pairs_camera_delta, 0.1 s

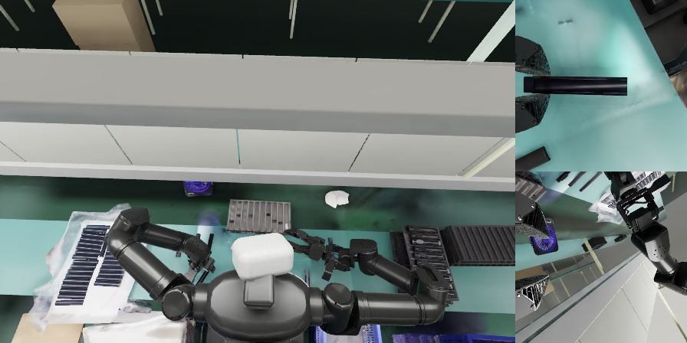R 115 273 1144, -93 -32 19, 19 -85 -49, 44. L -242 478 1339, -1 53 85, -87 -43 25, 21. Camera 1436, 1 -52 -85

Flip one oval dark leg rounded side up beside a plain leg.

R: position x=+0 y=+0 z=+0 rotation rx=+0.1 ry=+0.0 rz=+0.0 grip=+1 | L: position x=-9 y=+6 z=-12 rotation rx=-4.3 ry=-1.0 rz=-8.1 grip=-13
